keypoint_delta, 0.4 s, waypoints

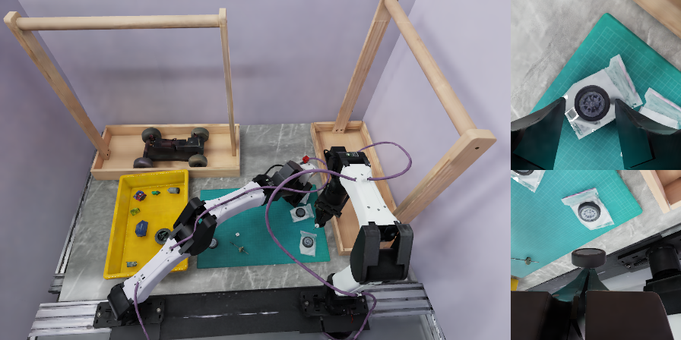R 208 828 379, -6 99 -8, 81 0 -59, 1. L 156 945 545, 55 70 47, 65 -1 -76, 54. Camera 972, 1 82 57, 100 -1 0

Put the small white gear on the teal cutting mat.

R500500500504500497496500503 L494463493505498499499497506
